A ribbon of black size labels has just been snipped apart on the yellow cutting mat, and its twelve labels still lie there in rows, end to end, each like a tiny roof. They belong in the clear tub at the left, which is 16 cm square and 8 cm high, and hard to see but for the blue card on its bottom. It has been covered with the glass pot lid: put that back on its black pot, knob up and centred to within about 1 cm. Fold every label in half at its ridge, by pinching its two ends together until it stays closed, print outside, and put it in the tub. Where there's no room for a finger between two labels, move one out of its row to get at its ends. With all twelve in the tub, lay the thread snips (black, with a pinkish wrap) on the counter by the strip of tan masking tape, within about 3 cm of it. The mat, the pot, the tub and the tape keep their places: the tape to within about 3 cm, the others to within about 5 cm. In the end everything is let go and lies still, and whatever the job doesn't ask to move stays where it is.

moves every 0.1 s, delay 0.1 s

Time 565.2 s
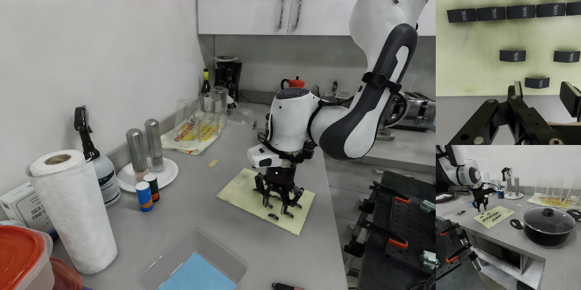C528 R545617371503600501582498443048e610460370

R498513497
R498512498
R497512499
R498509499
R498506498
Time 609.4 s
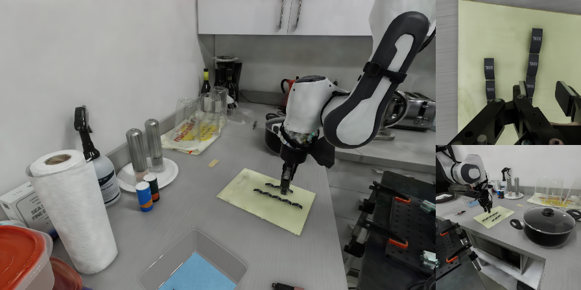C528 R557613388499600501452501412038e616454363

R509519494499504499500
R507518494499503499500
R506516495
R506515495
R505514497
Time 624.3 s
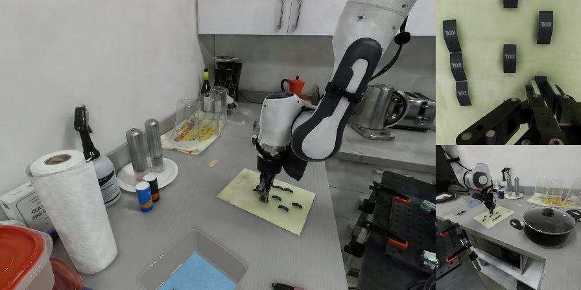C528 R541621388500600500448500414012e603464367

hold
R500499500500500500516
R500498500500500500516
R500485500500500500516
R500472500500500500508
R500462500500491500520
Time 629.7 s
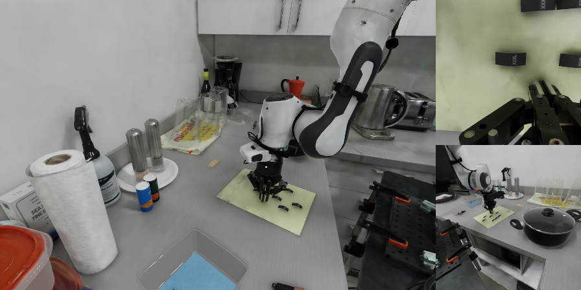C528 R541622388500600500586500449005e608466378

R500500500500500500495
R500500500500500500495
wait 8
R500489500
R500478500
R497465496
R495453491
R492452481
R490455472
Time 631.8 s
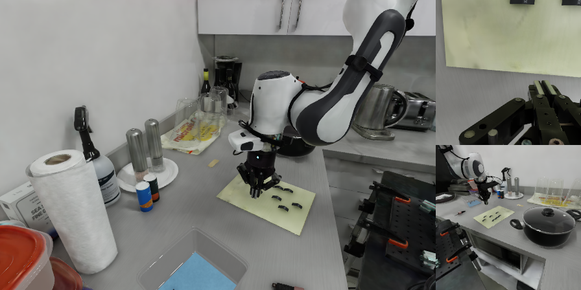C528 R527606371498600501587502450005e610459369

R476483460499501497495
R475484460499501497495
R475485460499502497495
R474486459499502497495
R473489458498502497495
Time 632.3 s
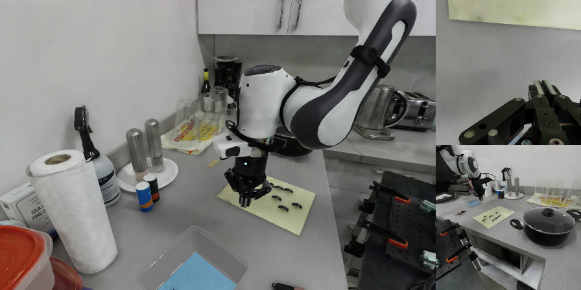C528 R517601357497600502587503450005e606460363

R473491458498501497495
R472492458497501497495
R472494458497501497495
R472496457497502497495
R472497457497502496495
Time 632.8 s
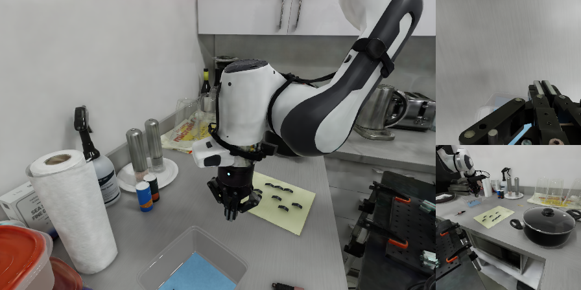C528 R507598342497600502587504450005e601463358

R471498456498501496495
R470499456498501496495
R470500456498501497495
R470503458498501497495
R470507460498501497495
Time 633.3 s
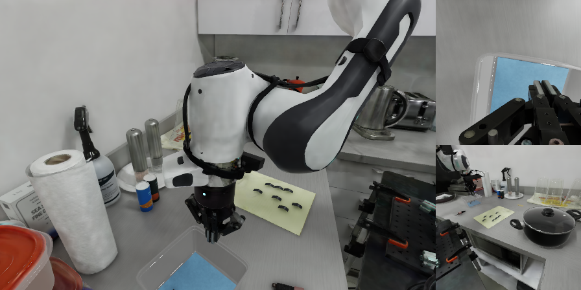C528 R497597328497600501586503450005e594468354

R473518465499501497495
R476525471499501497495
R483524481500501497495
R488526491
R492524498
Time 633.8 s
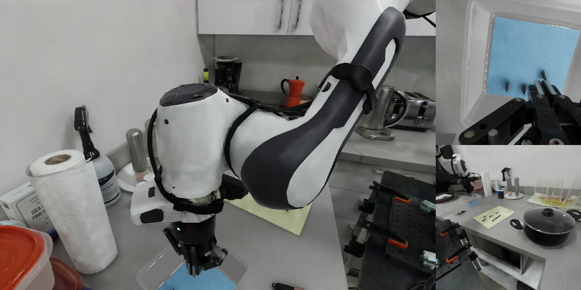C528 R490606316499600500586501449005e586477350

R494521501
R495517501
R495514499
R495511498
R494509498
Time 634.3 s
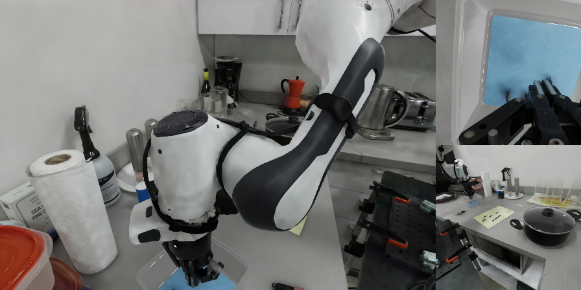C528 R490613317500600500586500449005e583482350

R495508498
R495508499
R495508499
R495505499
R495502499
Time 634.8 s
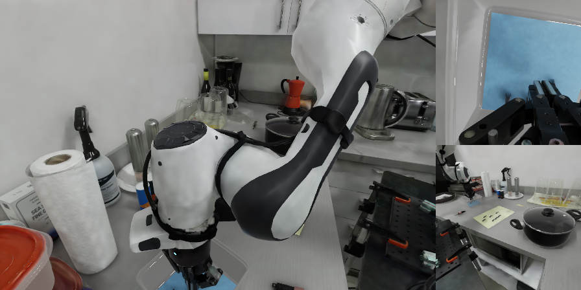C528 R490616317500600500586500449005e582484349

R495500499
R496498499
R497498500
hold
hold
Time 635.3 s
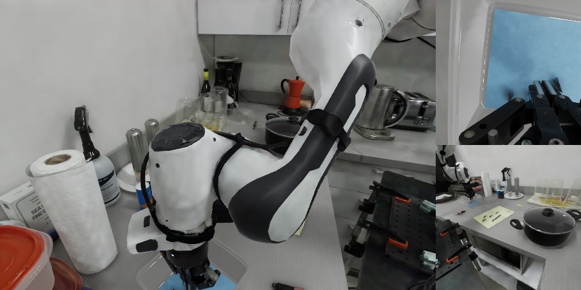C528 R489616316500600500586501449005e582485349

hold
hold
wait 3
R501498500500500499514
R501496500500500499512
R501488499499500499511
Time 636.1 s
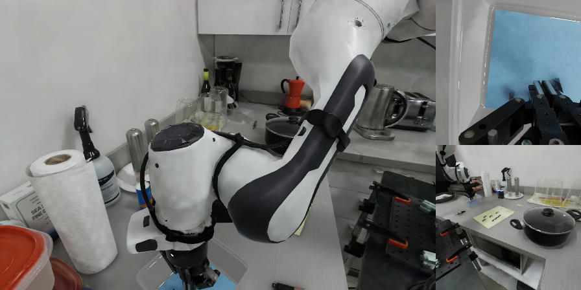C528 R489616317500600501586500449014e582485349

R501480499
R504466500
R508454502
R518449510
R528450518
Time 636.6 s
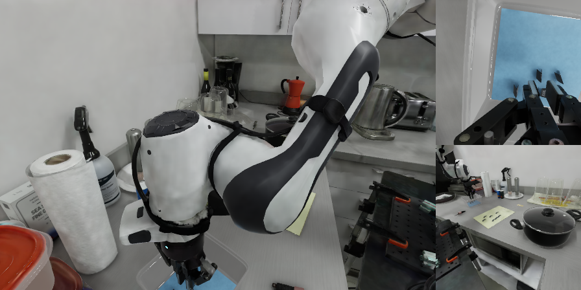C528 R487608317499600501585501448017e584481349

R540462528
R549474533
R553485535499498499531
R554490534498498500531
R553493532498498500528
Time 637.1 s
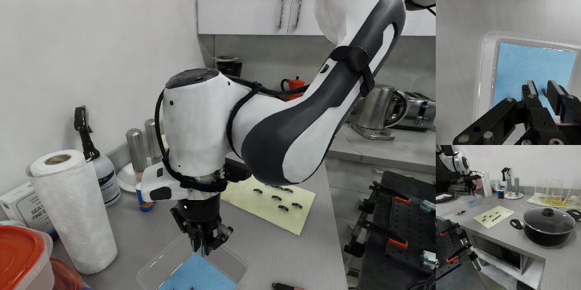C528 R498600330501600502585500448032e593470354

R552494531498498501520
R551494531498498501511
R550494530
R550495531
R550496531
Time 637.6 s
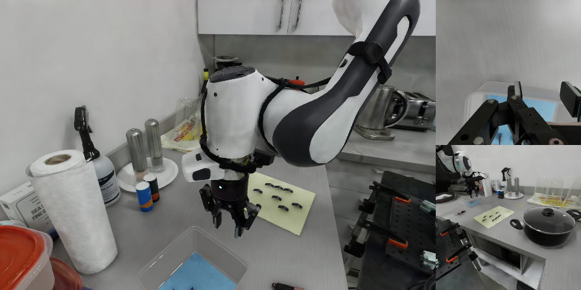C528 R512601343502600502586499448048e601463359

R549497530
R549499530
R549500529
R548500529
R547501530
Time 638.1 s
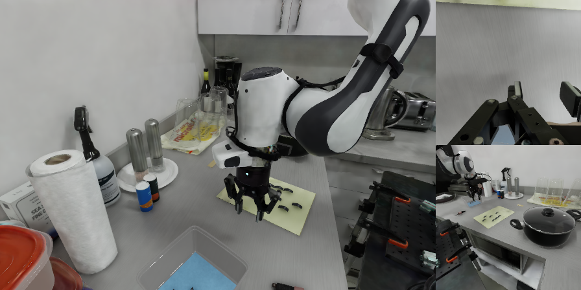C528 R526603355502600501586499448048e609458362

R547501531
R546501532
R546501532
R546502531
R545502531
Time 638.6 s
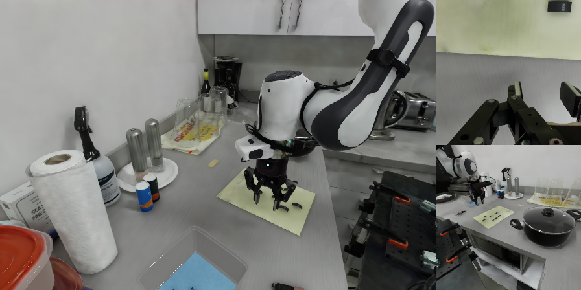C528 R538606367502600500586498448048e614456365

R544505530
R543508529
R537515523
R530520517500498502500
R523521511500497502500
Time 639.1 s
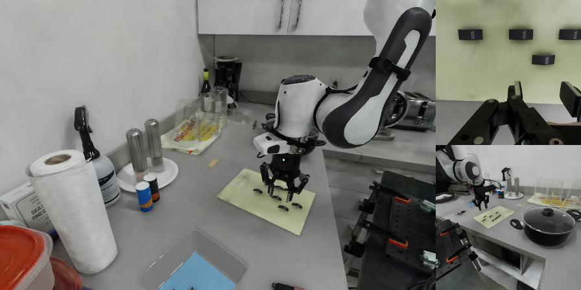C528 R552611379502600501585498448048e617455368

R515517503500498502500
R509517498499498502500
R504517494
R502516493
R501515494
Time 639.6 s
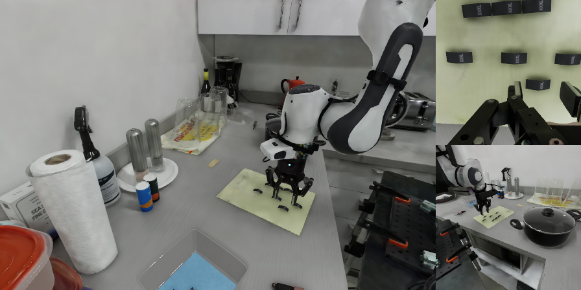C528 R555617381502600500586498449048e615458371

R499513495
R499513496
R499512496
R499509496
R499506495
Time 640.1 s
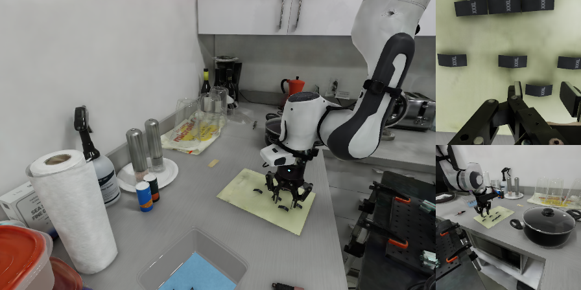C528 R555621381502600500586498449048e612460372

R499503495
R499502495
R499501496
R499501496
R500501496
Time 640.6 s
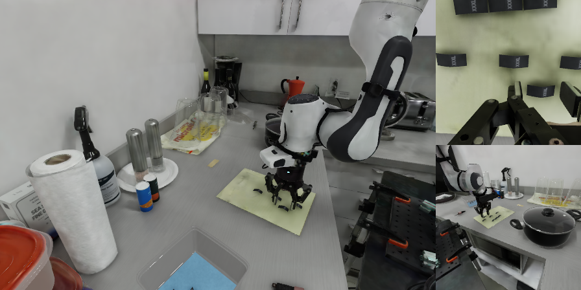C528 R554621380501600500586499449048e611461372

R502501496
R503501497
R503500498
R502499499
hold
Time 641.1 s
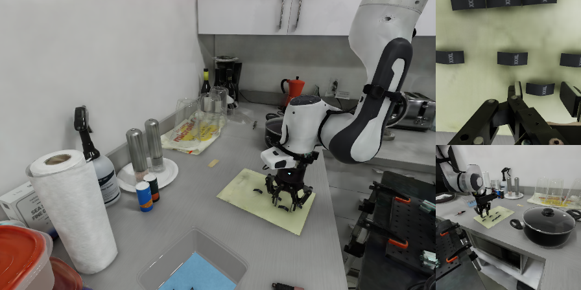C528 R555622379500600500586499449048e611461373

hold
R500500500
R500501501
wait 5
R500501499500500500460
R500501500500500500460
R500501500500500500460
R500501500500500500464
